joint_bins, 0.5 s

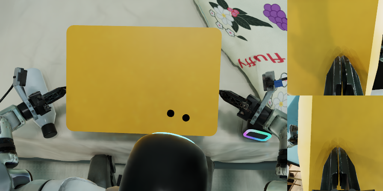R joints -58 -55 13 28 74 50 54, 351 -113 656, 40 91 -12, 57 -35 -74, 0. L joints -7 65 31 27 -77 51 -59, 269 311 656, 78 -60 -19, -25 -57 78, 0. Camera -1 -3 1351, 39 13 -91, 23 -97 -3

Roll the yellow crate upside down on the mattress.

116 143 130 148 121 122 111 0 99 125 109 151 141 119 134 0
